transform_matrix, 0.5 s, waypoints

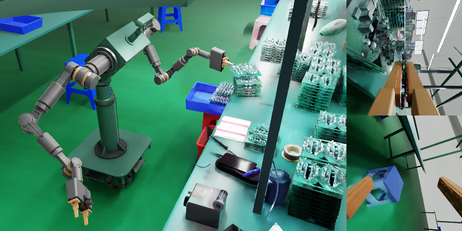R 512 -984 9, 60 -77 -22, -14 -37 92, 72. L 777 330 155, 95 -32 -6, 4 -7 100, 3. Base. Camera 1192 -1689 1099, -31 77 -55, 93 38 0
right matrix: 0.789 -0.136 0.599 0.512 0.521 -0.369 -0.770 -0.984 0.325 0.920 -0.221 0.009; gripper: 0.072
left matrix: 0.319 0.041 0.947 0.777 0.946 -0.067 -0.316 0.330 0.051 0.997 -0.060 0.155; gripper: 0.003
base: 0.000 0.000 0.000

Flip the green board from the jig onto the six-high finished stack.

right matrix: 0.789 -0.136 0.599 0.512 0.521 -0.369 -0.770 -0.984 0.326 0.919 -0.221 0.009
left matrix: 0.334 0.043 0.942 0.796 0.941 -0.063 -0.331 0.347 0.045 0.997 -0.061 0.128; gripper: 0.000
